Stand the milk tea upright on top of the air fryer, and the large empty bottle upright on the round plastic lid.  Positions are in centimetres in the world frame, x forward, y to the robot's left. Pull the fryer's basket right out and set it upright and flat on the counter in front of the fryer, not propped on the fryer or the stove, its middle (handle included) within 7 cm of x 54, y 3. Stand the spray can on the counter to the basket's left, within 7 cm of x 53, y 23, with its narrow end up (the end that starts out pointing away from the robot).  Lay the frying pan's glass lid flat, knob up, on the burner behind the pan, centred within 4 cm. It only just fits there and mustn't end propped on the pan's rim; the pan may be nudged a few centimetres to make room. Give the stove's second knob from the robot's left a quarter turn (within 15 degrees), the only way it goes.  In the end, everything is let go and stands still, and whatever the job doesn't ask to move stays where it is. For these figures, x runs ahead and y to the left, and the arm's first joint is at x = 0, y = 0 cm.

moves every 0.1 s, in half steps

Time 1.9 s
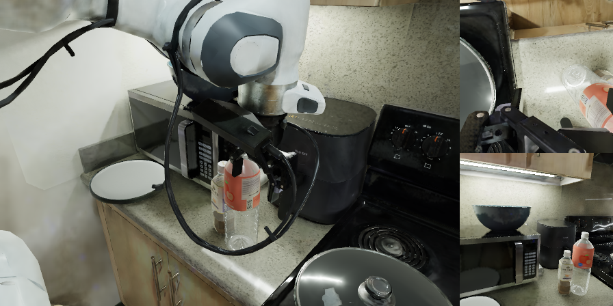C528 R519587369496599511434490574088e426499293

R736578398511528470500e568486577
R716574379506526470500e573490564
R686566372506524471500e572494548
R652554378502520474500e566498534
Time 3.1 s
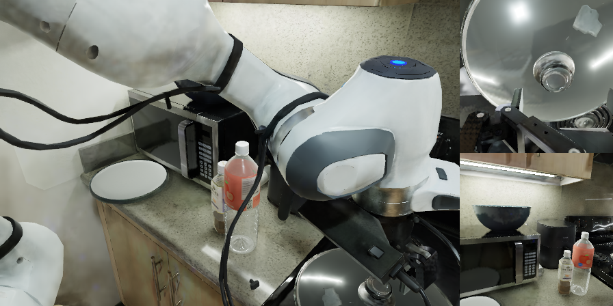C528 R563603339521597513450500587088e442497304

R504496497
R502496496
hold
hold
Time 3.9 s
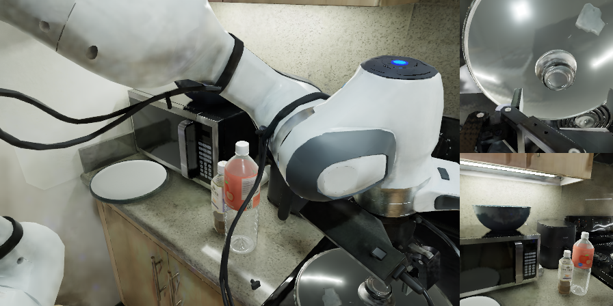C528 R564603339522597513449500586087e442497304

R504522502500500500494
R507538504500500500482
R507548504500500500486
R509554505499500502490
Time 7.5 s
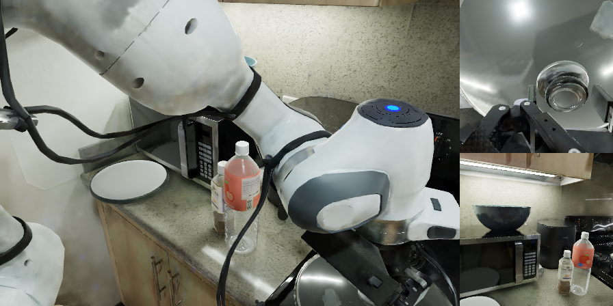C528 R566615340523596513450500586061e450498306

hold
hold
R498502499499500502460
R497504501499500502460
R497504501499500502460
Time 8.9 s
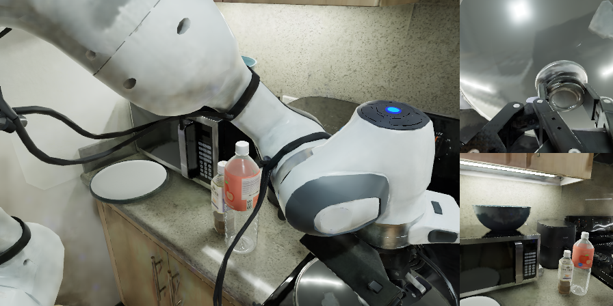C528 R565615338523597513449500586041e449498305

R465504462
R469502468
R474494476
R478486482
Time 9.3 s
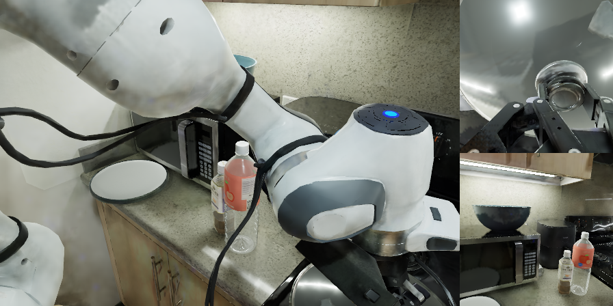C528 R563615335522597513449500586041e447498305

R484464487
R488440492
R510440516
R533444541
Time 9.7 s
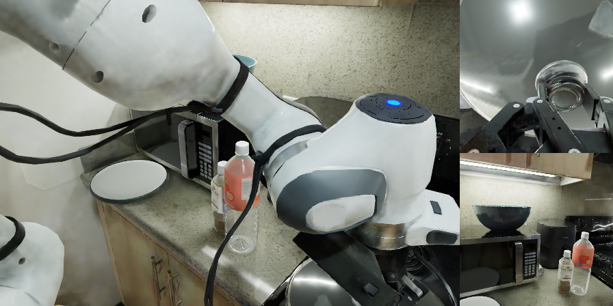C528 R561611335520597513449499586041e445497304

R551456562
R564470577
R572484584
R580494585
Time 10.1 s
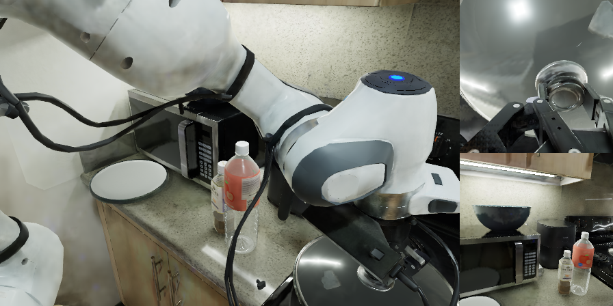C528 R567608346521597514448499585041e449498306

R570496565
R572496566
R573492568
R577490577
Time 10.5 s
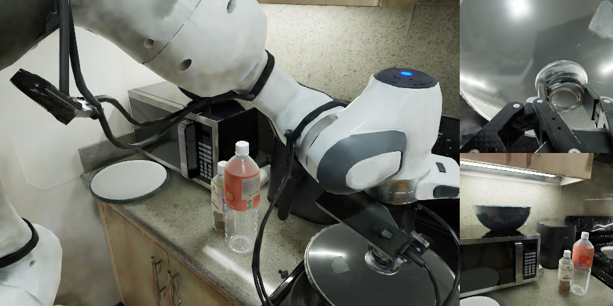C528 R574609355521597514448499586041e458500309

R566488565
R568490568
R571492572
R578492580
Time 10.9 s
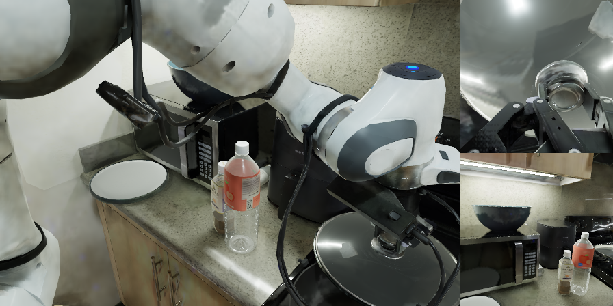C528 R581609364521597513448499585041e466503312

R567490568
R569492571
R573492573
R578492580
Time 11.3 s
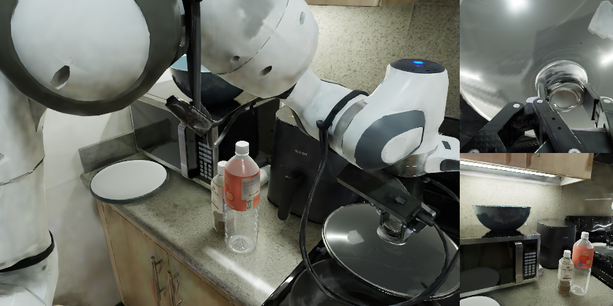C528 R588610374521597513448499585041e474506316

R568490568
R567492568
R561492560
R559490557
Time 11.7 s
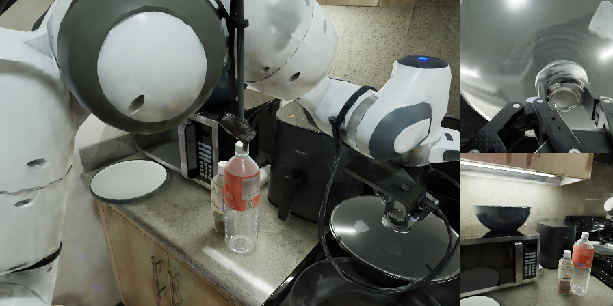C528 R594610383520597513448499585041e480511320

R554490552
R551490546
R543490535
R539490529
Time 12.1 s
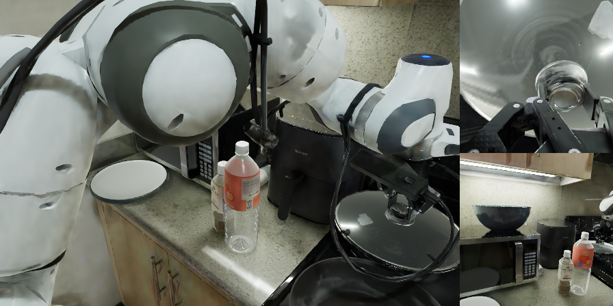C528 R598611388520597513448499585041e485515323

R537488525
R535488524
R532488525
R532488525
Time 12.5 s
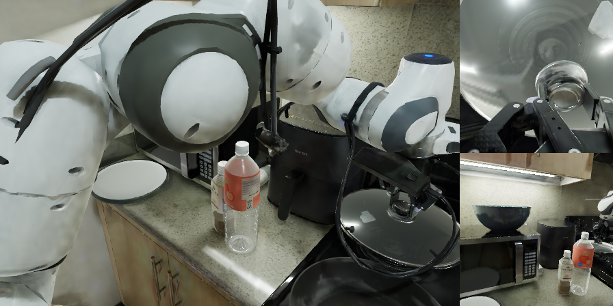C528 R600611391520597513448499585041e487517324

R530488524
R527488518
R523488512
R521488508
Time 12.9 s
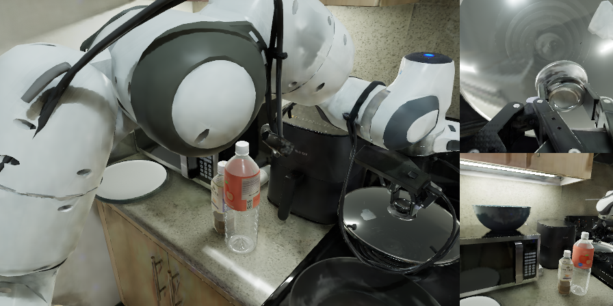C528 R601611392520597514448499585041e488518325

R520488505
R519488507
R517490506
R510494507
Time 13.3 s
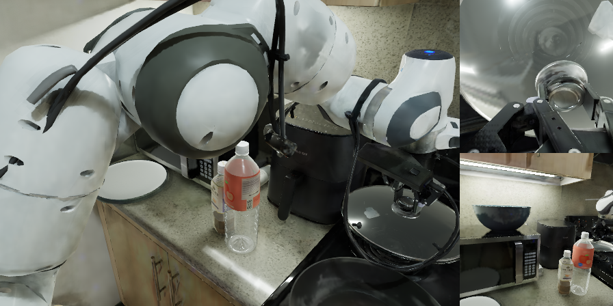C528 R603609393522597512449500586041e489519325

R504498505
hold
hold
hold
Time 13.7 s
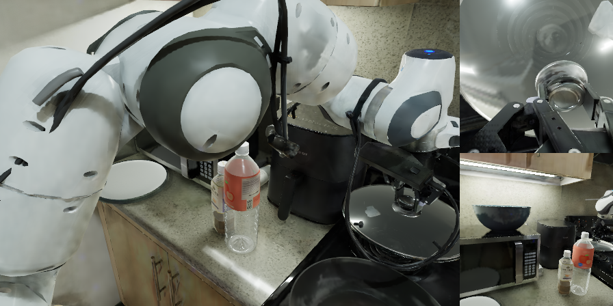C528 R604610393522597512450500586041e489519326

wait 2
R498518499
R498534499
R499556497
R498568499
R500568500
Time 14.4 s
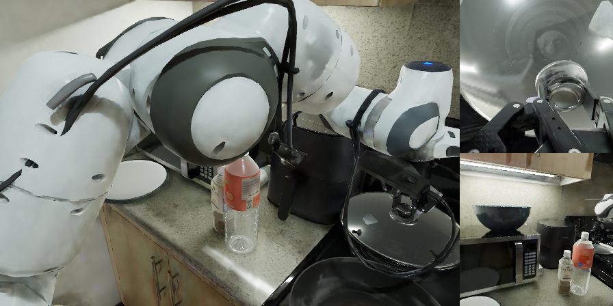C528 R604616393520597512449500586041e491521326

R501550498
R499540497
R499530497
R497526496
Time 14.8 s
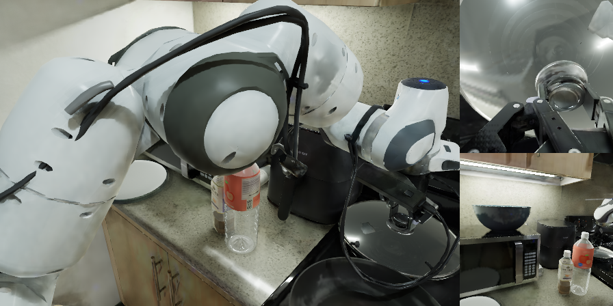C528 R604623394520597512449500586041e493524327

R497524496
R496524495
R498520495
R496520494
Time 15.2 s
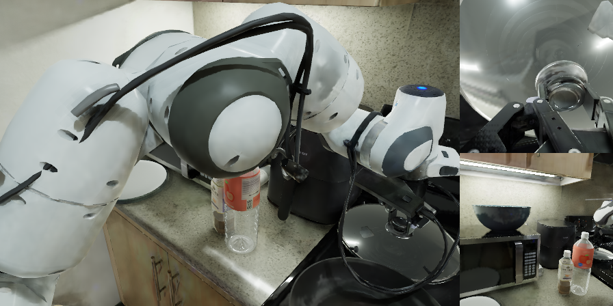C528 R604626394520597512449500586041e494524327

R498520495
R496520494
R496514494
R496510494
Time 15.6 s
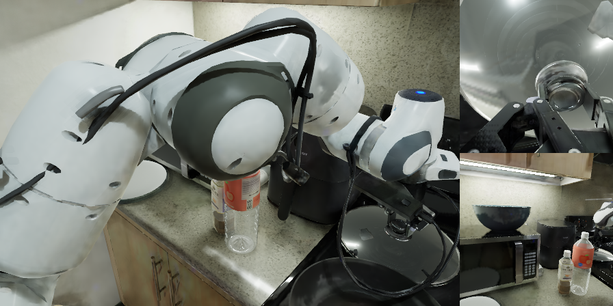C528 R604627394520597512449500586041e495525328

R496508494
R496508494
R496508494
R495508493
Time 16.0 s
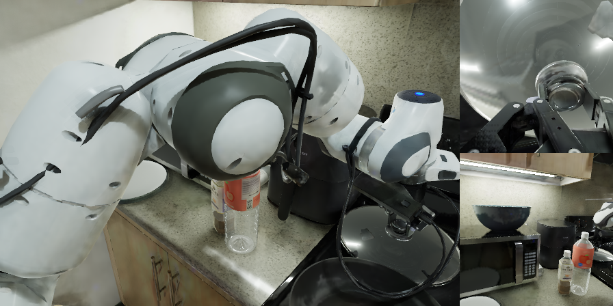C528 R604628394522597513449500586041e495525328

R493506492
R491506491
R491506491
R491506491
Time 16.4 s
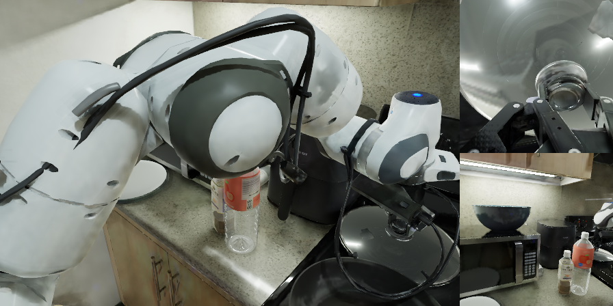C528 R604628394523596513450500587041e494524328

R491506491
R492506494
R494506495
R495506497
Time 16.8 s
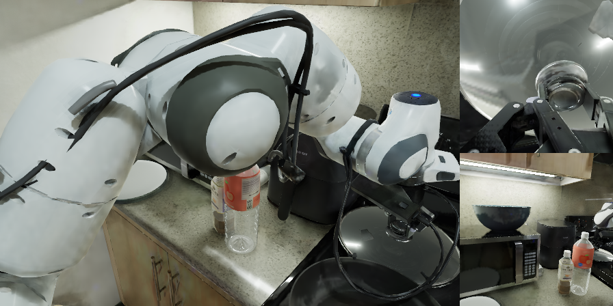C528 R604628393523596513450500587041e494524327

R495506497
R495506497
R495504497499498502521
R495502497499498502521
R495502497499498502521
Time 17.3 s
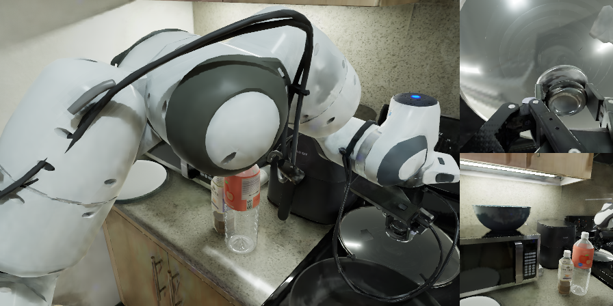C528 R603629392522597512450500587053e494524327

R501496503502498501514
R507484508
R512480513
R512480513
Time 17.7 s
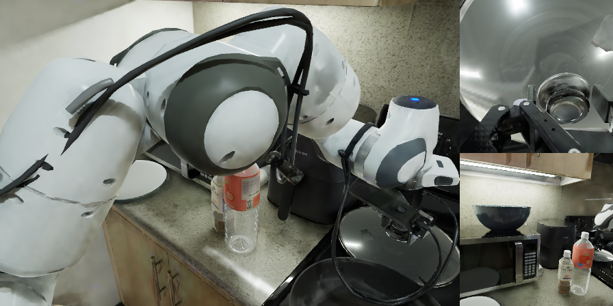C528 R602629392522597512449501586062e493524327

R510484512
R508492511
R505498507
R504502506
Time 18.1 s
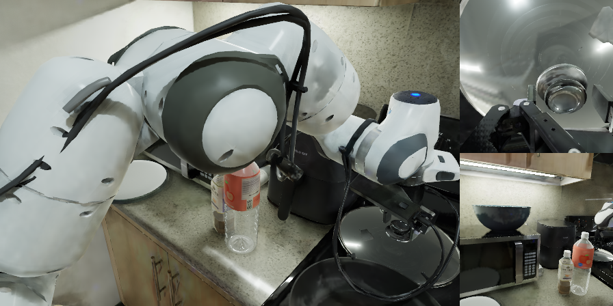C528 R603627393523597513449501586062e493523327

R503504504
R503504504
R504506502
R504506502
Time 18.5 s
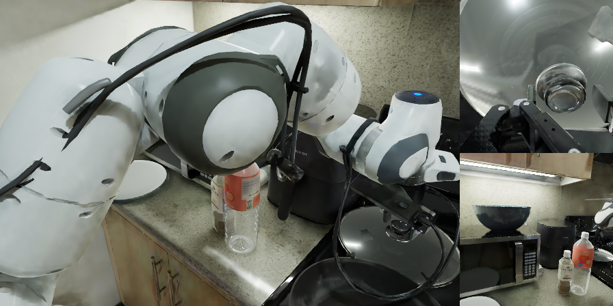C528 R603627393522597513449500586062e493523327

R503506504
R503506504
R501504503
hold
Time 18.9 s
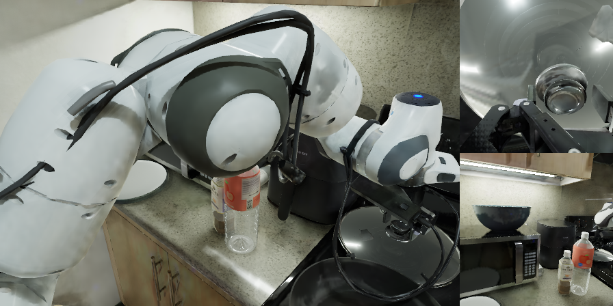C528 R603628393522597513449499586062e494524327

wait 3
R500482500
R500468500
R504434505505498491500
R505404507512494486500
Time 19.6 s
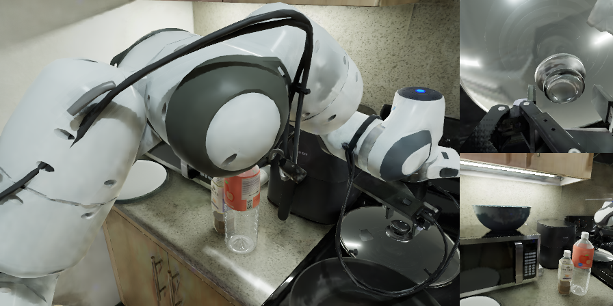C528 R605624394523596515449499586062e493523327

R507394513520490474500
R509396513526486466500
R505412512531484462500
R498426508532484460500
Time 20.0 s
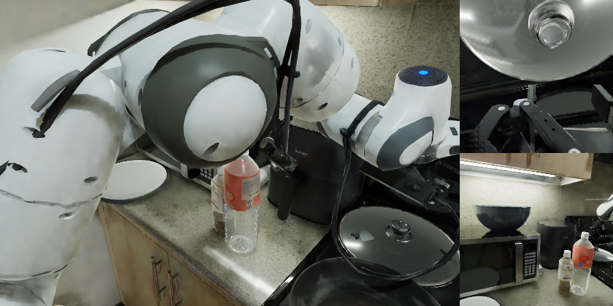C528 R610608400537588531442495582062e490519323

R495430506530484459500
R493430505528484458500
R493428505528484458478
R495428506528486458478
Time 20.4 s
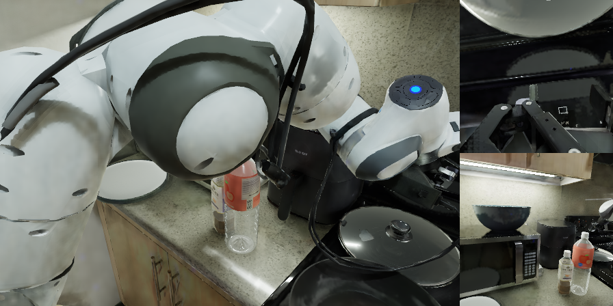C528 R613597404549571550434493575054e490517315

R499428506528486458481
R504432509529486456492
R509440513528486458500
R514444516530486459500
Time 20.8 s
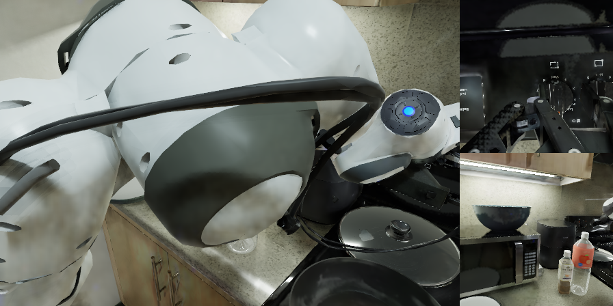C528 R615584406558552563428496569040e495520303

R512458517524488465500
R507468517521490472500
R499484515514494482500
R494492517506496488500
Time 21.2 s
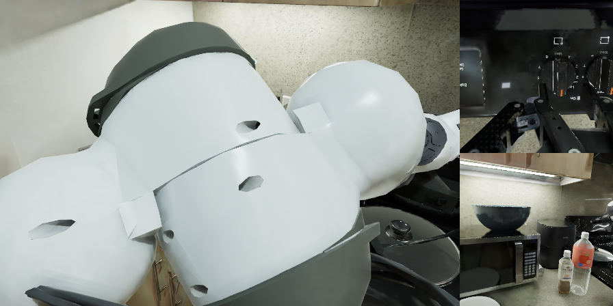C528 R617580406560539570424497565040e503529293

R490494515503498490500
R488492514499500493500
R489492512499500493500
R490494511499500493500
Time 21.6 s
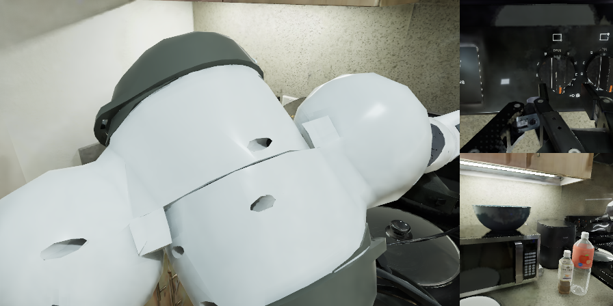C528 R617579407560536571424498565040e504530292

R489498508
R490504506
R492508503
R494508499
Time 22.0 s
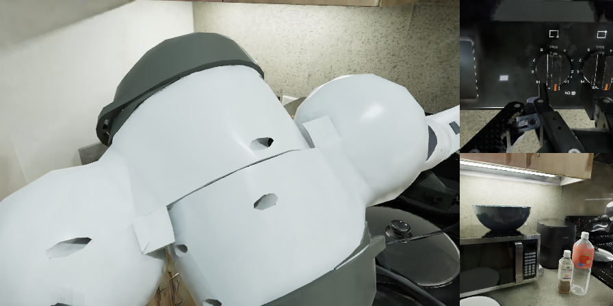C528 R616579408561535571424500565040e504530292

R497506496
R499504497
R502502496
hold
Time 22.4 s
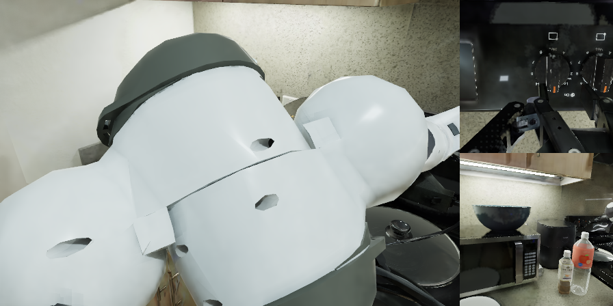C528 R616579408561535571424500565040e504530292

hold
hold
hold
hold
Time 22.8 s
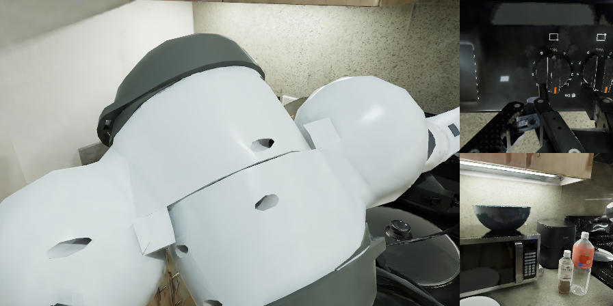C528 R616580408561535571424500565040e504530293

R507502508
R516508517
R525514526497500501494
R533512532500500500494
R534510535500498500495
